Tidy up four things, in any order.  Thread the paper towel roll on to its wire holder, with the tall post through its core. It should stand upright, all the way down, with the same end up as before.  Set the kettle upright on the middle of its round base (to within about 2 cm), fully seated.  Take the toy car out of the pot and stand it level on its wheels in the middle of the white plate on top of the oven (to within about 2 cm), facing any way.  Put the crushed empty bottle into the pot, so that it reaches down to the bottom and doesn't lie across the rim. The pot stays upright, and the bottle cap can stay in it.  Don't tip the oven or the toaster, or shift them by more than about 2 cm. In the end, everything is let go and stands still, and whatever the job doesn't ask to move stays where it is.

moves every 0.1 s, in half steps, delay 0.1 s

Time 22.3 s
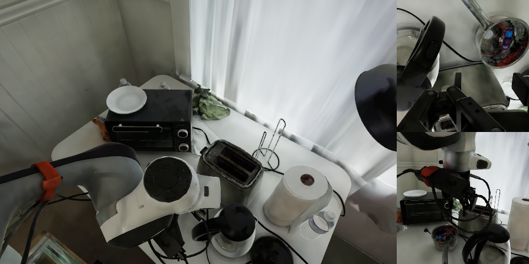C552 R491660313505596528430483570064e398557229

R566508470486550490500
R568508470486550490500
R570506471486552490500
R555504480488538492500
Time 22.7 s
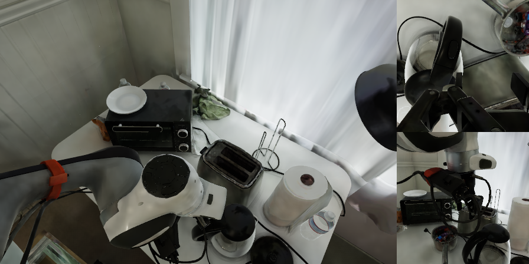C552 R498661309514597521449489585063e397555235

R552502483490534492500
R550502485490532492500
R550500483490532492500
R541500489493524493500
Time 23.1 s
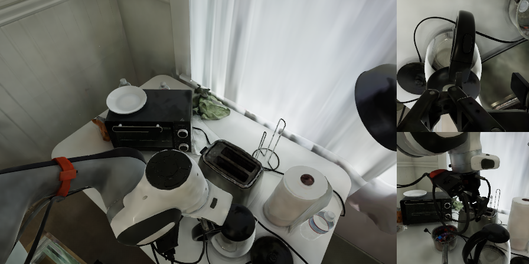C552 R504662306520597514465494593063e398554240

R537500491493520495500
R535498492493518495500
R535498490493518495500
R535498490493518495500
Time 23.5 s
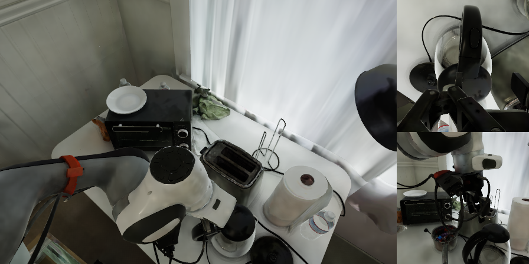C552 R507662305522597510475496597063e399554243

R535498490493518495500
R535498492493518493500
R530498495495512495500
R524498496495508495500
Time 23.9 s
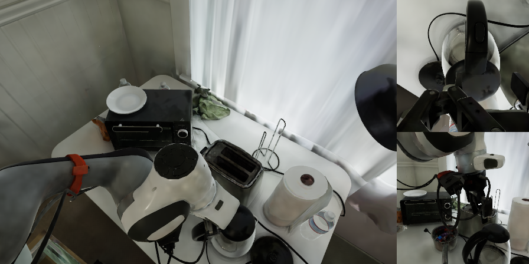C552 R510663303524597506483498598063e400553245

R518498499497504496500
R516496499
R516496499
R516496499
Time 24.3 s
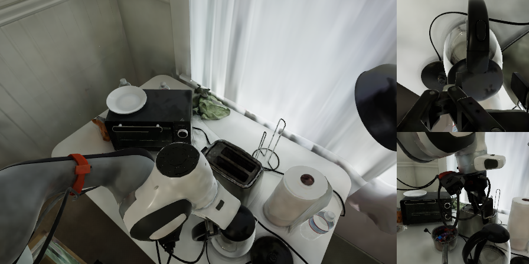C552 R511663303524597505484499599063e401553246

R514496500
R508498501
R504500501
hold
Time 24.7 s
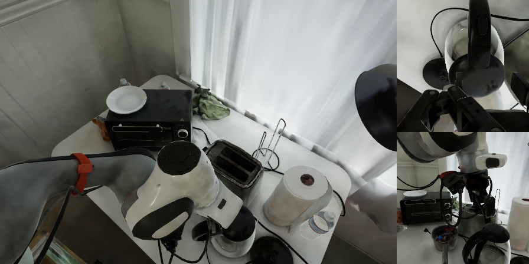C552 R512662303525597504485500599063e401553247

hold
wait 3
R498518498
R496536499
R491564497
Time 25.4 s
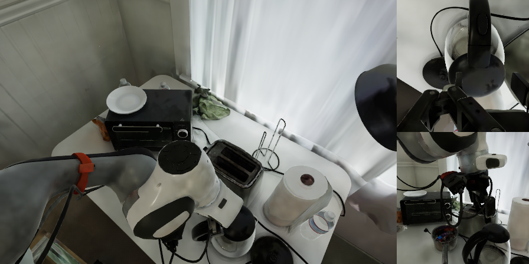C552 R513663303526597504485500599063e402553247

R487588496
R487578496
R487584496
R491580497
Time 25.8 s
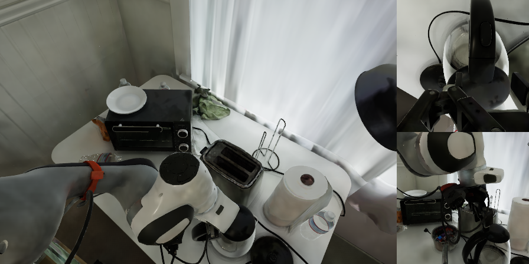C552 R512673303526597504485500599063e407553250

R491566497
R494562499
R498554498
R498548498
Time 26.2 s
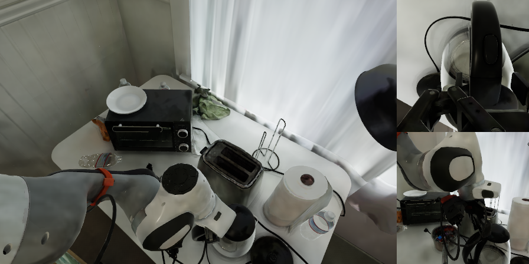C552 R512683303525597504485500599063e413553254

R498540498
R498534498
R498528498
R499524496
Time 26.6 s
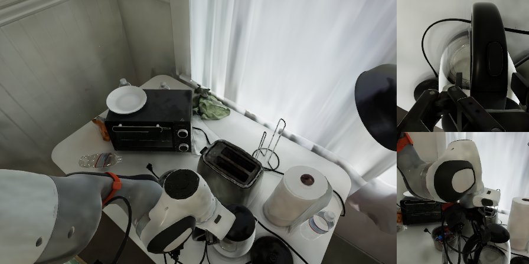C552 R512688303525597504485500599063e418553257

R499522496
R500522498
R500522498
R500518498
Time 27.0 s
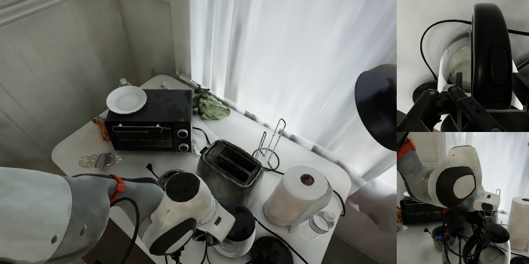C552 R512691303525597504485500599063e420554259

R500512498
R500506498
hold
hold
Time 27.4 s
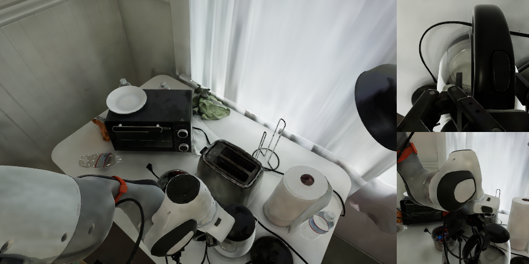C552 R512693303525597504485500599063e422554260

R500500498500500500460
R500500498500500500460
R500500498500500500460
R500500498500500500460
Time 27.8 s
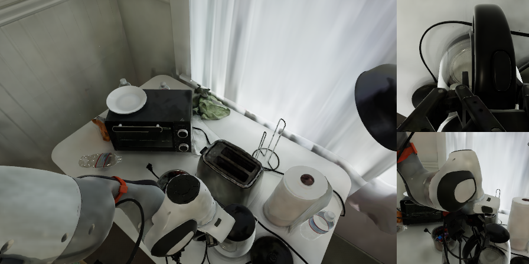C552 R513693303525597504485500599045e422554260

R498500500500500500460
R498500500500500500460
R498500500500500500460
hold
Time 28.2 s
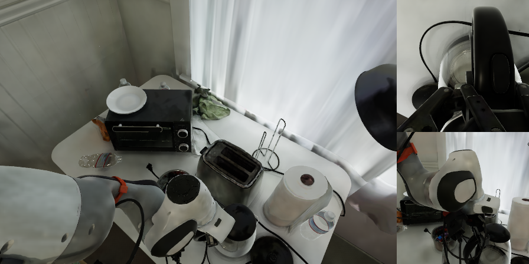C552 R513693303525597504485500599040e422554259

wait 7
R498486500
R498474500
R498446500
R498420500
R500390500
R505366505
R508378511503498495490
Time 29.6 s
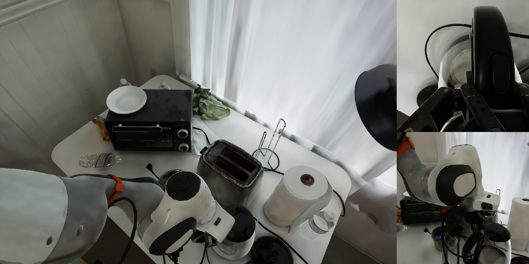C552 R511690302524597501486502599040e418554257

R508402513505496495490
R506430513506496497490
R506450513506496499490
R504460513506496499490
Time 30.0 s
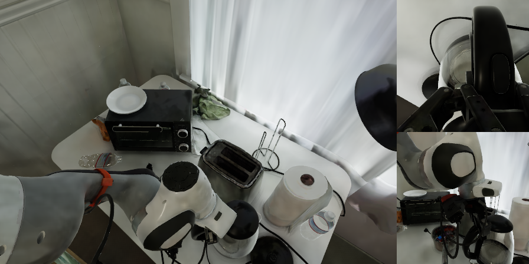C552 R512681301525597501487502599040e411553253

R506460513506496499490
R508462513504496497490
R508466509
R507478503
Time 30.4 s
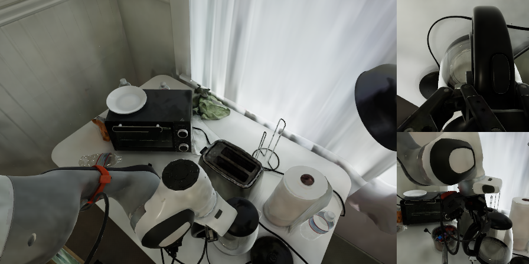C552 R512678303525597503485501599040e410553252

R504492499
R502502498
R502508498
R502508500
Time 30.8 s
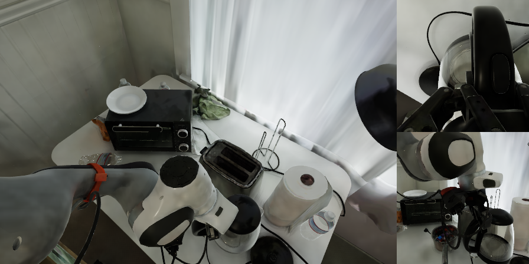C552 R512675303526596504485500599040e408553251

R502508500
R502508502
R502508502
R502506502
R504502501
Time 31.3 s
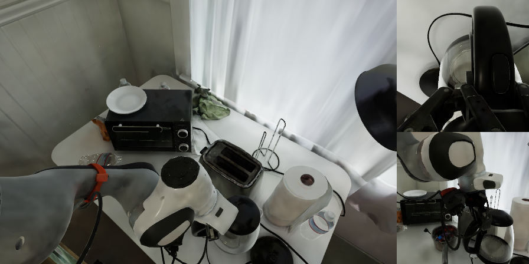C552 R512676303525597503485501599040e408553251

R504500501
R505498503
R505496503
R523498492
R542500482
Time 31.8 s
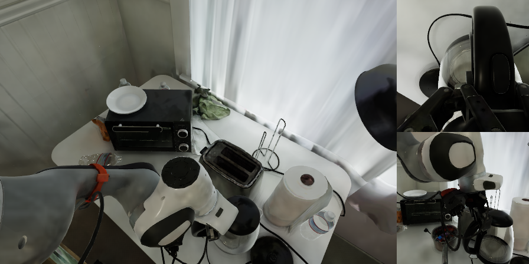C552 R512676303525597503485501599040e409553252

R565504468
R582508459
R581510461
R584512461
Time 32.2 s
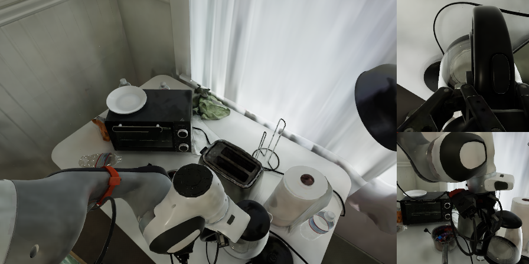C552 R520676298526597504485500599040e413553253

R586512460
R581512463
R582512461
R577512464
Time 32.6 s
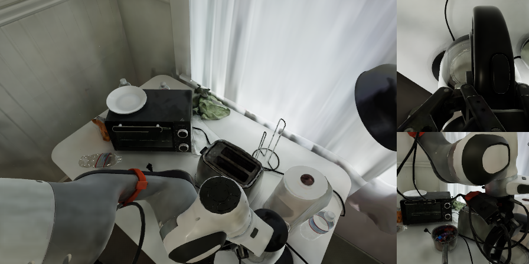C552 R531677293526597504485500599040e420554256

R571510467
R558510473
R549514479
R538518483
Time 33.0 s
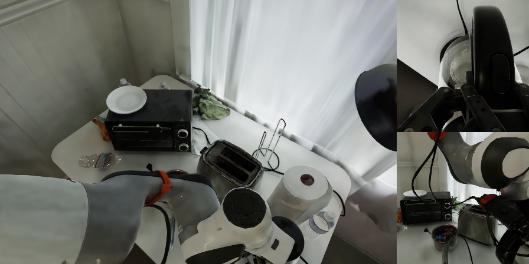C552 R541677288526597503485501599040e427555259

R530518487
R526518487
R522516488
R520514488
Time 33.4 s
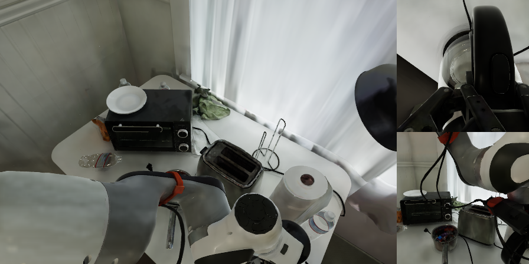C552 R545680286526597503485501599040e431557261

R520514488
R520512486
R516510489
R511508492
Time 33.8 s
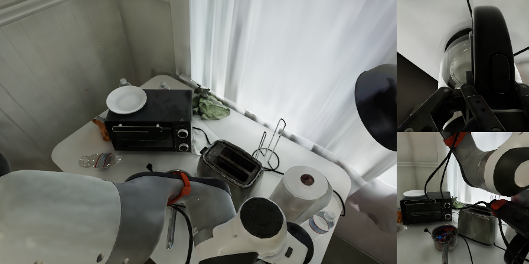C552 R547681285525597503485501599040e433558262

R507506495
R503504495
R501502496
R501502496
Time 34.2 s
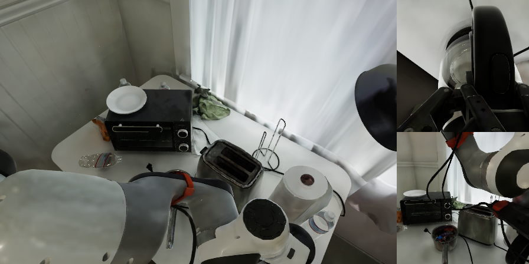C552 R548682284526597503485501599040e434558262

R501502496
hold
hold
hold
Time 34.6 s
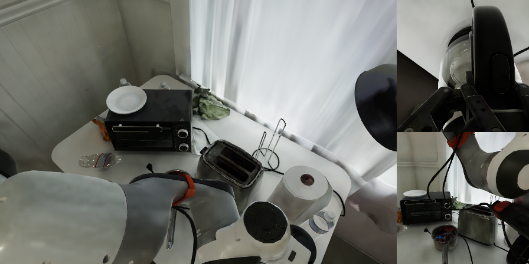C552 R549682284526597503485501599040e435558262

R497500505
R497500505
hold
hold
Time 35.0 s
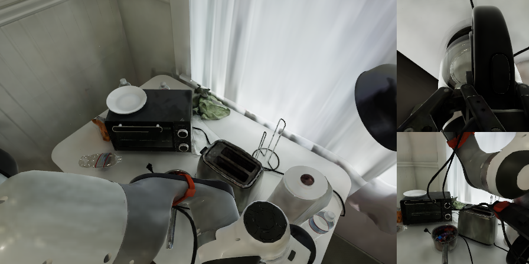C552 R549682284526597503485501599040e435558262

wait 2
R498512498
R498522500
R498528500
R498528500
R498526498
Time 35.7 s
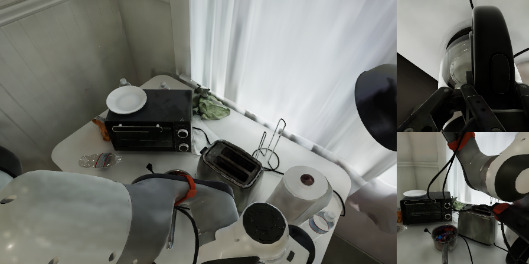C552 R549684284526597503485500599040e436559263

R498524498
R498522498
R498522498
R496518499
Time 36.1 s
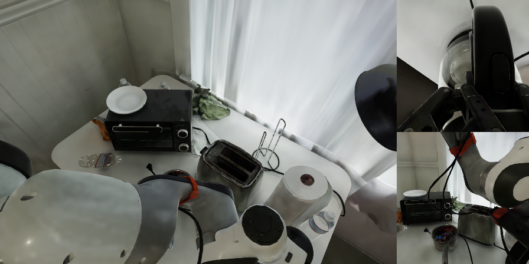C552 R549687284526597503485500599040e438560264

R496512501
R496508501
R496506499
R496506499
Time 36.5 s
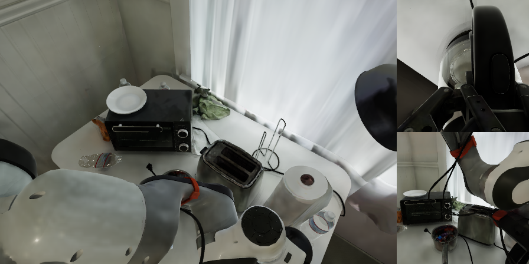C552 R549689284526597503485500599040e439560265

R496506499
R496506499
R496506499
R496506499
R496506499500500502523
R496506499500500502523
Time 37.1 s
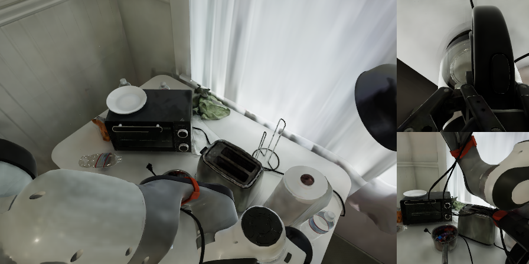C552 R549689284526597504485500599040e439560264

R496506499500500502523
R489510498499500504516
R487512498499500504507
R487512498
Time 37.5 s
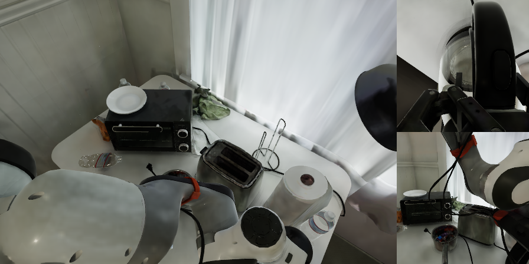C552 R550688284527596504485500599063e438560264

R487512498
R489510498
R493508497
R498504498
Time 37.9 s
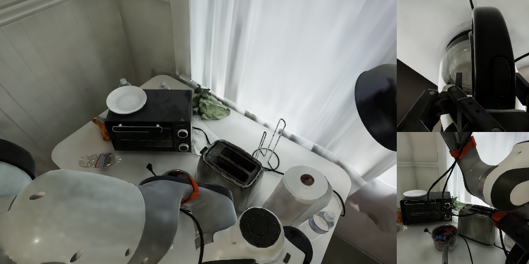C552 R549689284526596504485500599064e438560264

hold
hold
hold
hold
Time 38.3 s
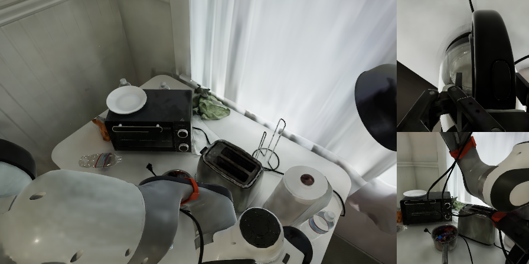C552 R548689284526597504485500599064e439560264

hold
hold
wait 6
R494480499500498500525
R489460498502496500525
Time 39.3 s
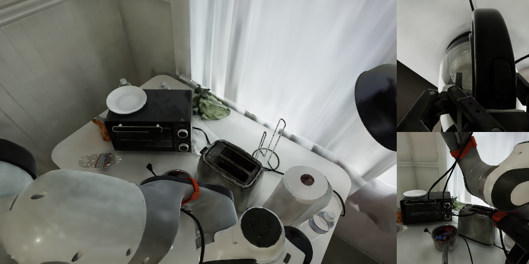C552 R548689284526597504485500599065e438560264

R480420500503492495522
R470386501505486493512
R468360514508478488500
R466350524511474484500
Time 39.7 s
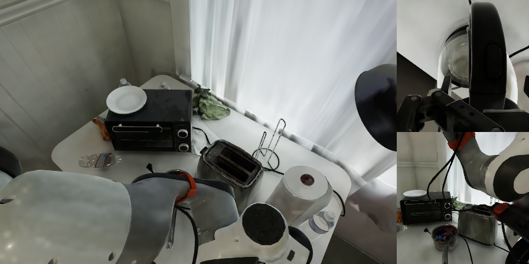C552 R549680285527596506482499598089e434558262

R472356546514466477500
R477368567516462475500
R485386588517458473500
R495396596519458470500
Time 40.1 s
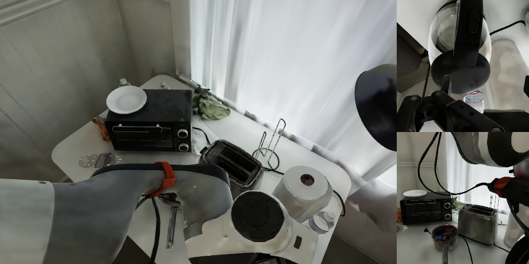C552 R549659292536592516467497594089e422554255

R507402598519458468500
R517402595518458466500
R524400591518460466500
R528398590516460465500
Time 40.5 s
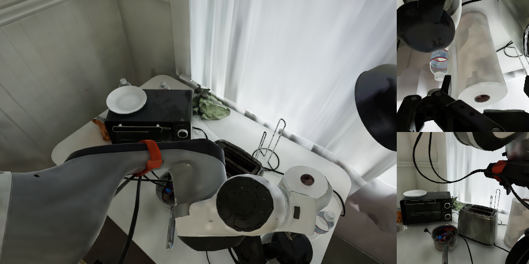C552 R550644307543584532447495584089e417553253

R530396590516460465500
R530396590516460465500
R523426561514472473500
R516458532507486483500
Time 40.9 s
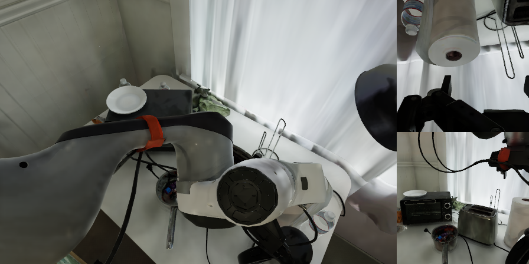C552 R554629321547574549430498571089e418553253

R510486508503494491500
R506500501
R506502499
R506502499
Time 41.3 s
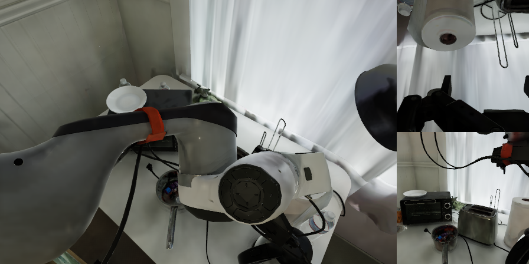C552 R555625324547571552427499568089e418553252

R506502499
R506500499
R504500499
hold
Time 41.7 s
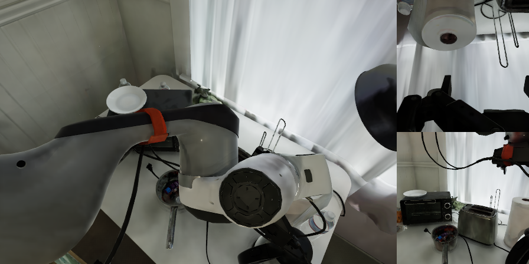C552 R555625324548570553426500568089e418553252

hold
hold
hold
hold
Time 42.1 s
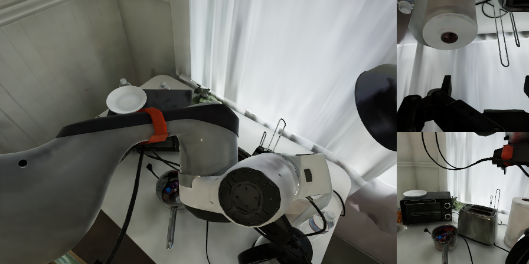C552 R556625324548570552427500568089e419554253

R505504503500508502465
R511508506500516502465
R521514513499530506468
R526522520497542509478
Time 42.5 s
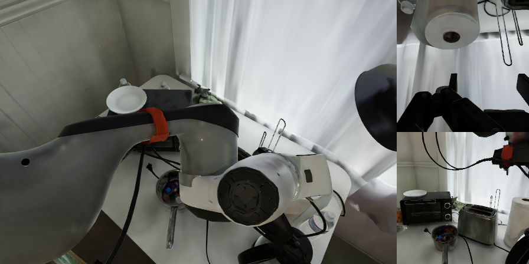C552 R557625324550570551429500571070e419554253

R530526523498548511488
R534528520498552511500
R538528518498552513500
R541524515500554512500
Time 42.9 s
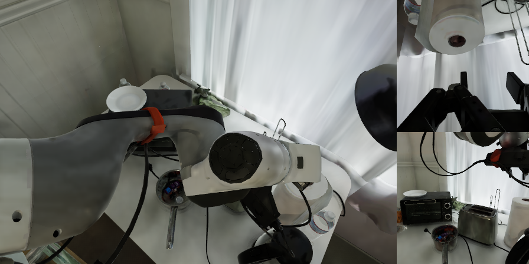C552 R560629327557573538446498584053e422554258

R545522514500554510500
R545522512500554510500
R545524512500556512500
R544522510498556513500
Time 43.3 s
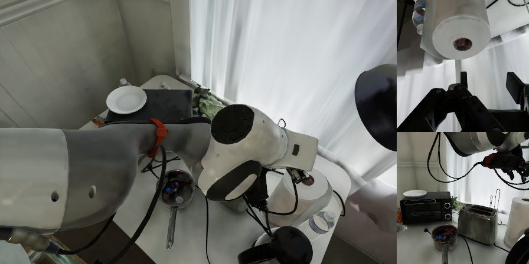C552 R565632331561575524468496595053e427556263

R546520510498556513500
R547520512496556511500
R547520512496558511500
R547520512495558509500
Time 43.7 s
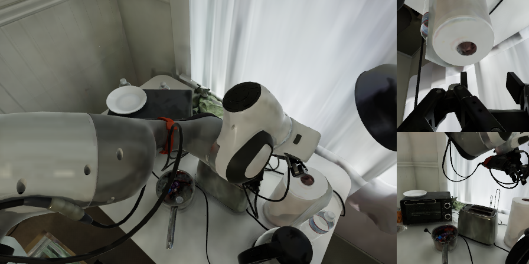C552 R569636333560579509492494600053e433559269

R549518512495558507500
R550518509493558507500
R554518505493558507500
R556520504493558505500
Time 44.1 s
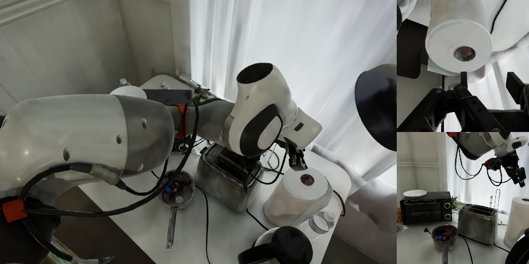C552 R574640337555583494517495598053e439564278

R555530502493556505500
R553538503495552505500
R547538502495546505500
R540536495496534503500
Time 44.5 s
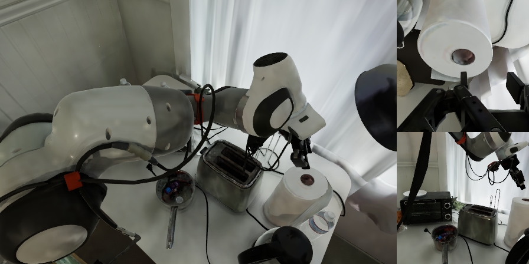C552 R579644339549585481539498592053e447572287

R531528490496526501500
R522522486498520500500
R515516481498516500500
R511512480498514502500
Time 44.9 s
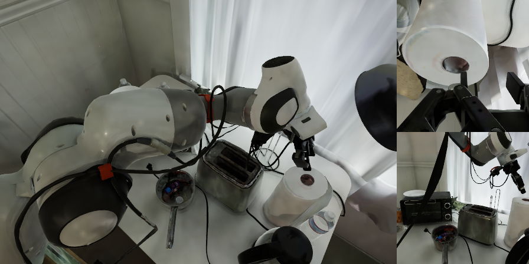C552 R583650340547585476546500589053e452579292

R508512478498514502500
R508512476498514502500
R508512476500514502500
R506508477500514500500
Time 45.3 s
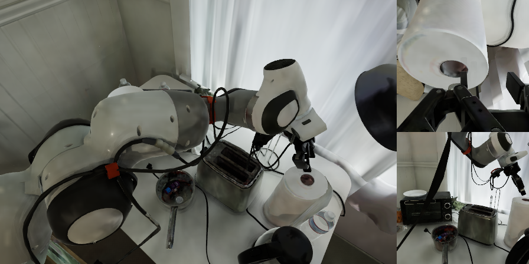C552 R584652340546585475548500588053e453580293

R506502477500512500500
R504498479500512500500
R504496479500512500500
R504496479500512500500
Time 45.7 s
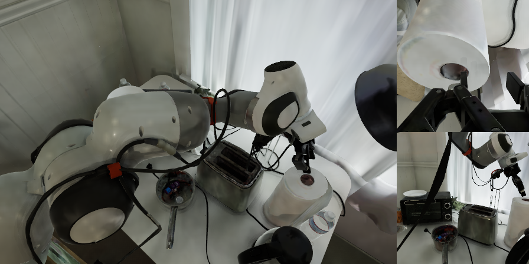C552 R584654340546585475548500587053e453581293

R504498479498510500500
R503498481498508500500
R504498487498506500500
R501498494
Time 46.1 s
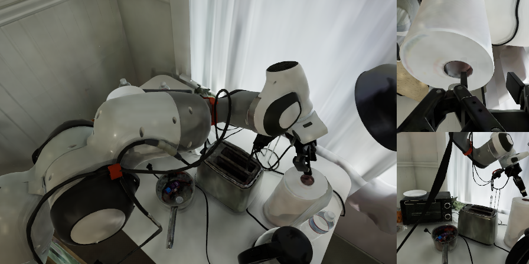C552 R585653338545585473552500586053e454581293

hold
hold
hold
hold
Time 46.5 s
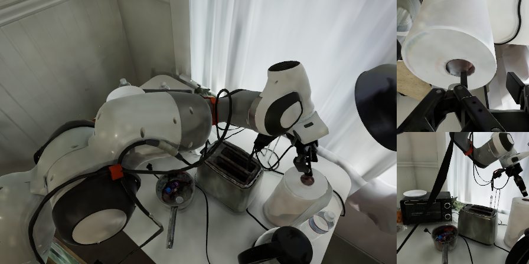C552 R585653337544585472553500585053e454582293

hold
R500504500500502500500
R502506498
R503512495500506500500
R505516495500508500500
R505514495500506500500
R508514497
